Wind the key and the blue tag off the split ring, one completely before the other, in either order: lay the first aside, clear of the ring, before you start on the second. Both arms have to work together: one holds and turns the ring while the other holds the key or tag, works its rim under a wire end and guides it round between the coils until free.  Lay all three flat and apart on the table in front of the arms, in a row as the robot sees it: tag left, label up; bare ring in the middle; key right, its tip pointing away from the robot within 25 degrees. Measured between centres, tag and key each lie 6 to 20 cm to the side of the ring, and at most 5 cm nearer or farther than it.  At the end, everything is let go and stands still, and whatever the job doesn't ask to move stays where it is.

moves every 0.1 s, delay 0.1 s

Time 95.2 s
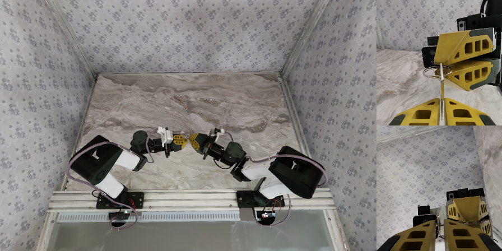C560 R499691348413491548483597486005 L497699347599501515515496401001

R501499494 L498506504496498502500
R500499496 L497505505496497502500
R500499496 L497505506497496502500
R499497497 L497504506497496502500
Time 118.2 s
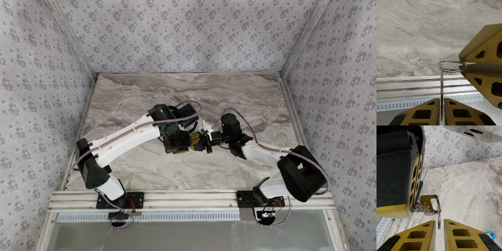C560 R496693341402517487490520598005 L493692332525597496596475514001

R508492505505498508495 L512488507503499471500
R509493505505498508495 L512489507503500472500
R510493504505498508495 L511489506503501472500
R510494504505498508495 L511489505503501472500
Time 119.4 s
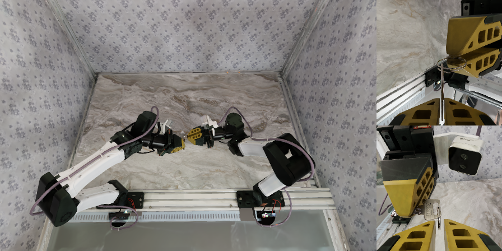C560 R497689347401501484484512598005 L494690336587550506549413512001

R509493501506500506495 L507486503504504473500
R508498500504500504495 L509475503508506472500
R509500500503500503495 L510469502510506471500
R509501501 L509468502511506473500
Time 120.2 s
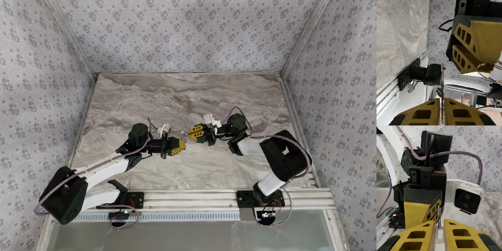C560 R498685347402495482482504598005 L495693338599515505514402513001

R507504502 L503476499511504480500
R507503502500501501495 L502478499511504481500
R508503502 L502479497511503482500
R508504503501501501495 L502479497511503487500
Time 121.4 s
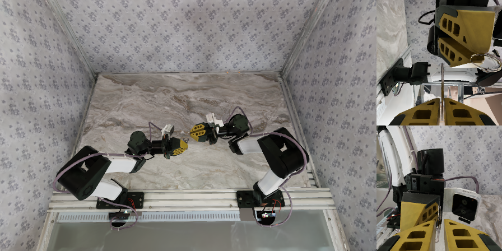C560 R500684348402493482482501598005 L497692337600497502497400507001

R501503499 L499491492507500496500
L497488492508500496500
L497486492508500496500
L498486494508500496500
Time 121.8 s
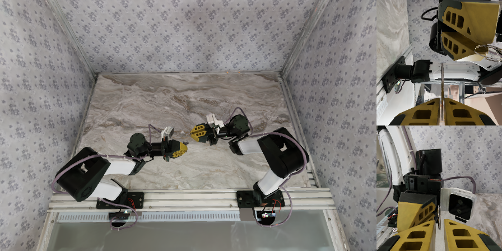C560 R500685348402493482482502598005 L497693335600498502497400508001

L500490497506500497500
L501495498505500498500
L501496498504500498500
L501496498504500498500
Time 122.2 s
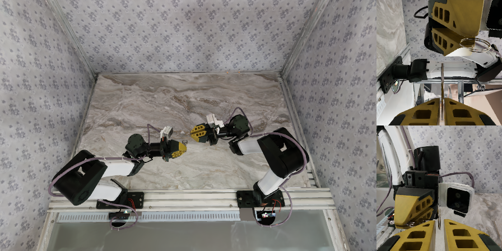C560 R500685348402493482482502598005 L496691334600496502496400505001

L501495499505500498500
L502494499505500498500
L502494499504500498500
L501495499503500498500
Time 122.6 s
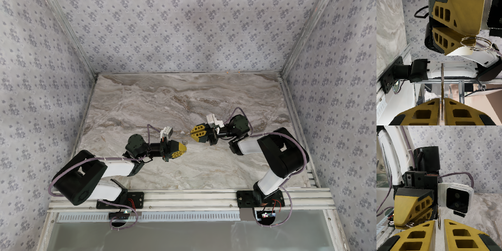C560 R500685348402493482482502598005 L496691334600496502496400504001

L500496500503499498500
L500497501
hold
hold
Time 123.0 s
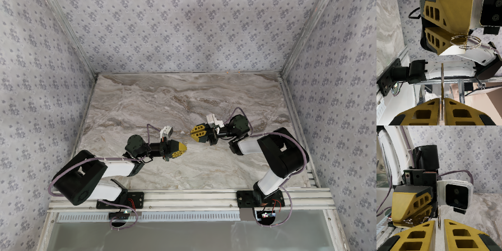C560 R500685348402493482482502598005 L496689334600494502494400501001

hold
L500502500
L500502500
L500502500
L500502500
L500502500
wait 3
R502502502494503497495 L491502500499498504500
R505504504488505494495 L481503500498496507500
R506506506482508491495 L473504499498495509500
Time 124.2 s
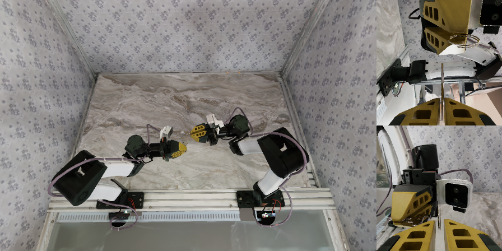C560 R500686348402494483482506598005 L496689334600495503495400500001

R506503507481510491495 L470507499497495511500
R504507508480511490495 L472516497494497513500
R504513510478512488495 L473521495491498514500
R503517511477512487495 L482520495503500513500
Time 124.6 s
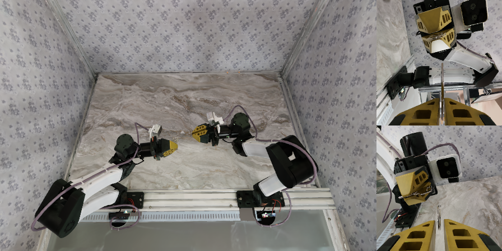C560 R502688349401501489490524597005 L486687335599500512500400495001

R503517511478513487495 L491516494517503511500
R502515511479512487495 L498511494533506510500
R501513511480512488495 L499503496546507508500
R500510510481511489495 L499499496558508508500
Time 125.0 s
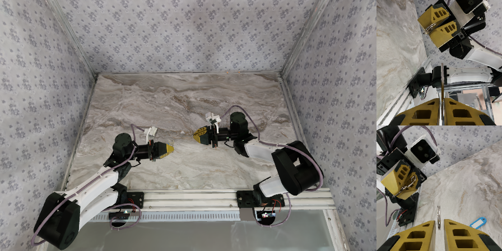C560 R503696351401514498505547588005 L483692334599508514511403478001

R499509509482511489495 L499496497566509508500
R498508509482511489495 L499496497573509509500
R496508508483510489495 L499495497577509509500
R495509507483509490495 L499494498581509509500
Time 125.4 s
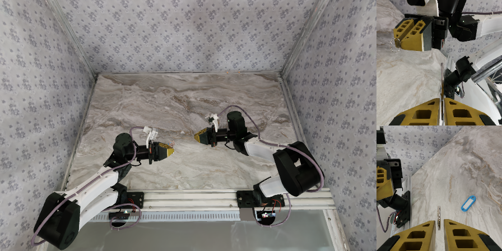C560 R504703354404527506522563574005 L483693334599510513516436425001

R494511506482509490495 L499493498583510509500
R494515506481509489495 L499493497584510509500
R494519506480509489495 L499493497584510509500
R494521505480509488495 L499493497582510509500
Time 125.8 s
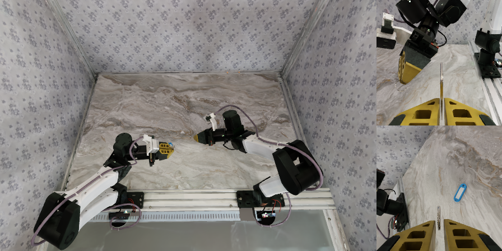C560 R504708356408539508536573558005 L483693334599511513512511401001

R494522505480509488495 L499493497579509508500
R493522504480509489495 L499493497573509508500
R493522504480509489495 L499493497569508507500
R494523503481509489495 L499493497561508506500
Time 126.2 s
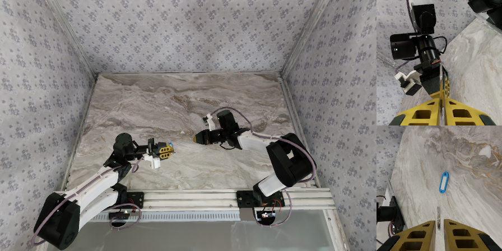C560 R503718357415552507550578538005 L483693334598511514500577436001

R493523503481509489495 L499493497554507506500
R494522503482508490495 L501499505536506510500
R494520502483508490495 L502503511521504512500
R494515501487506492495 L502504514509502513500
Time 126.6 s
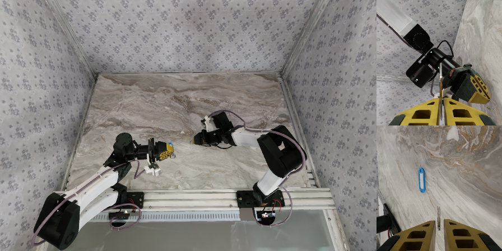C560 R503727358422562503562577516005 L483692335598512514490598482001

R494509500490504494495 L501508514502501513500
R494505499493502496495 L500511512498500512500
R494503500495502497495 L499508510497499510500
R494501500496501497495 L499506509496499509500
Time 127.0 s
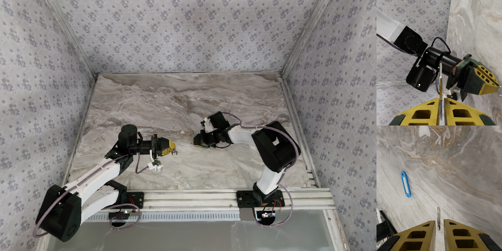C560 R503732358426567500567574504005 L485695339596523514479597489001

R493501500496500497495 L499504508496499508500
R493500500497500498495 L499503507496499507500
R493501499497500498495 L500503507496500507500
R494500498497500498495 L500501505496500506500
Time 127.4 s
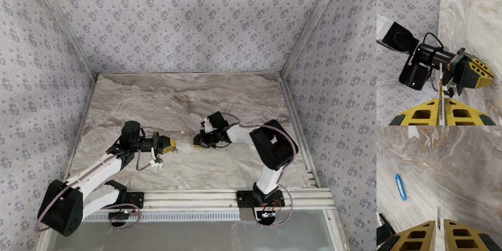C560 R503733359427569499569573500005 L485697342594530516472595489001

R494500498 L500499502496500504500
R494500498 L499497499496500502500
R495500497 L499496498495501501500
R495500497 L499495498495501501500
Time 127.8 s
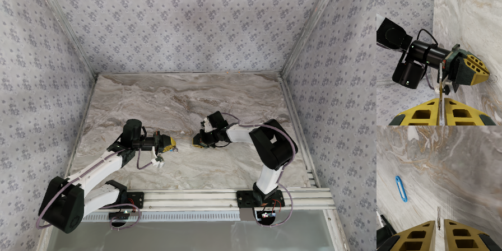C560 R503733359427569499569573498005 L485699344593534517468594489001

R497500497 L499494498496501500500
R498500498 L500495498496501500500
R500500499 L500498496496501500500
L500498496497501499500
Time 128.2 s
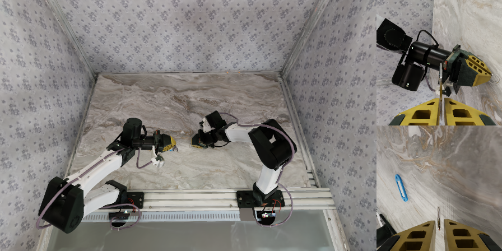C560 R502733358428570498570572498005 L485698344592535516467593487001

L500498497
L500497498
L500498499
L500498500
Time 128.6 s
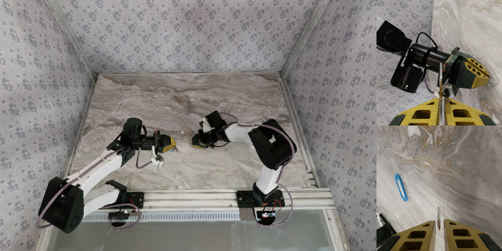C560 R502733358428570497570572498005 L485698343593535514467593485001

hold
hold
hold
hold
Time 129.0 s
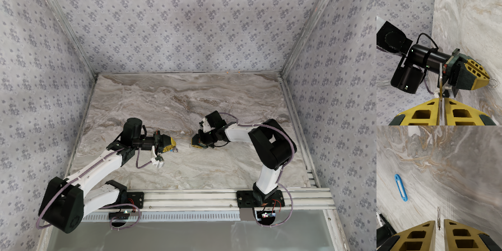C560 R502733358428570497570572498005 L485698343593535514468593484001

hold
R500500500500500500514
R500499500500500500505
R501499500
R502497501501500501495
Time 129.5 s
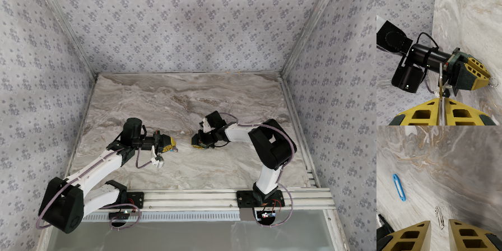C560 R502734358429571497571571497012 L485697343593534514468593484001

R505496501
R509495501
R513492501 L512506506501500503500
R517488500 L524513512501500506500
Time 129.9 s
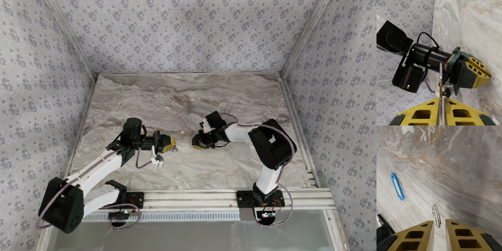C560 R503734358430571496571570497008 L485697343593534514468593485001

R518485500502499502500 L530517517500499508500
R526477499504498503509 L534519521501498509500
R533471498506498504509 L534518524503496509500
R536470497506498505505 L533518524503496509500
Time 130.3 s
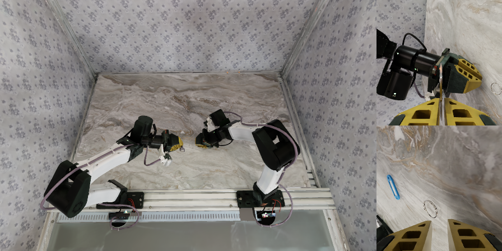C560 R509732359431573498573569495014 L493703346591541511461591484001

R539472494507497505506 L533521524503496510500
R540476491508496505506 L533522524503496510500
R538480489508496505500 L532523523502496510500
R538480489510497505505 L531526521502496511500
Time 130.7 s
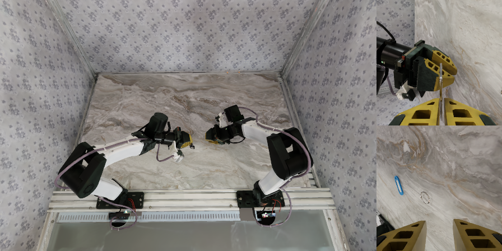C560 R521725362430572505572570498022 L503708352587549511453587484001

R538480490512497505505 L532529521502496511500
R537481490513497505500 L530529519502496511500
R537482491515497506506 L529534517501497512500
R537483491516497506506 L528537516501497513500
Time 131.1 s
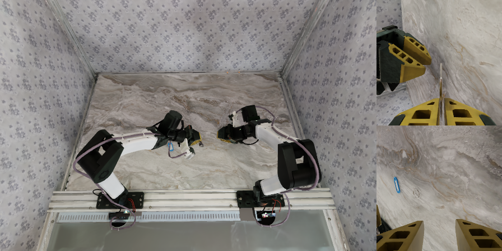C560 R535721363430570515571570503028 L513715357582556513446583485001

R534485491516497506500 L525538514500497513500
R530485492517496506500 L518540510500497513500
R523486491516495506500 L511539505499497513500
R518487491515496506500 L507537503499498513500
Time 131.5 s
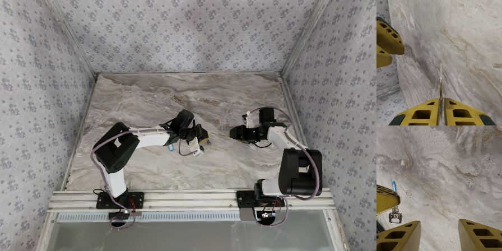C560 R548719363430566526570571509033 L522722363578561515441579486001

R513487491514496506500 L506534501498499512500
R510487492512496505500 L504531500498499511500
R505488493510496505500 L502528498499499510500
R500490493508496505500 L500528496499500510500
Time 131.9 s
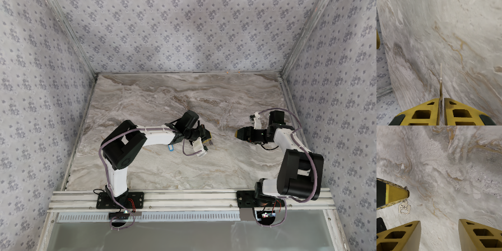C560 R555717363429563532570570515033 L524726364574565516437576484001

R497490494507496505500 L500528496498500509500
R496490494506497505500 L500529496498500509500
R496491494505498505500 L500530496498500510500
R496491495505498505500 L500530496499500510500
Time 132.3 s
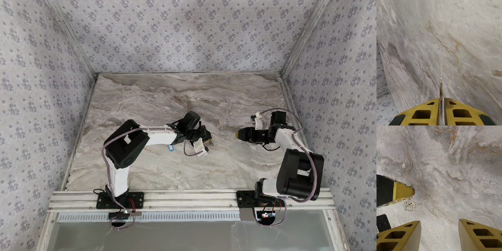C560 R555717363428562532569570519033 L525729365573567516435574484001

R496493495504498504500 L500527496499500509500
R497495497502499503500 L498524495499500508500
R498498498 L498522495499501507500
L498520495499501507500
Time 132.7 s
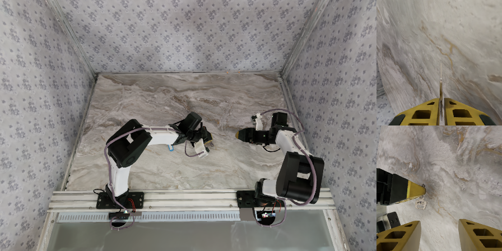C560 R554715362426558533566572522033 L525731365571568516434573483001

L498520495499501507500
L498520495499501507500
L498518495499501506500
L497512496499501505500
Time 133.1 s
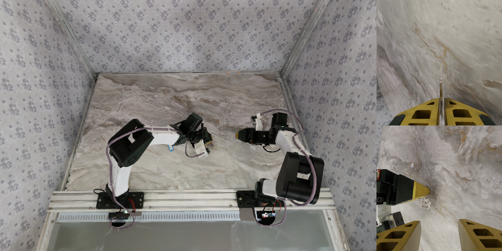C560 R554715362425557533565572522033 L525734364569570515432571483001

L498505499
hold
hold
hold
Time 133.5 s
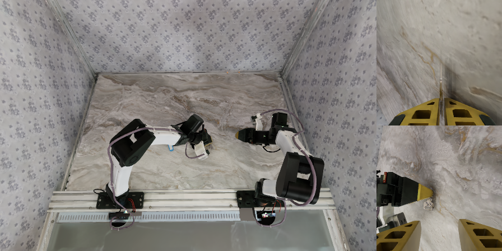C560 R554715362425557533565572523033 L525736364567573515429569484001

hold
L500500500500500500514
L500500500500500500507
hold
